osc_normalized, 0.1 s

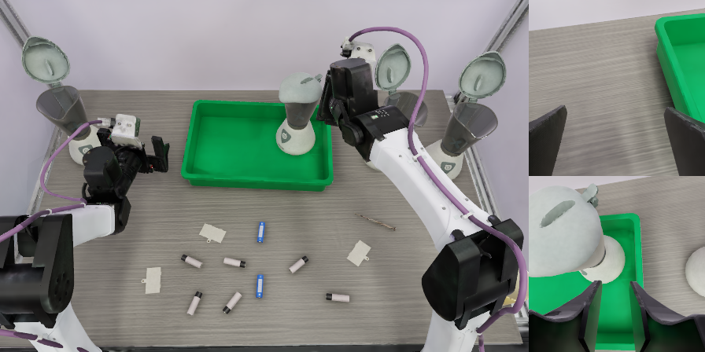R 537 -147 222, 85 -1 -53, -9 -99 -13, 27. L 526 281 105, 97 -18 -17, -19 -98 -1, 89. Camera -3 7 850, 50 -1 -86, -1 -100 1

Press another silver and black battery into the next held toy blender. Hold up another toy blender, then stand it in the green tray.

[-0.055, 0.003, -0.044, 0.030, 0.058, -0.028, 0.36, -0.025, 0.079, -0.007, -0.002, -0.007, 0.063, -1.00]
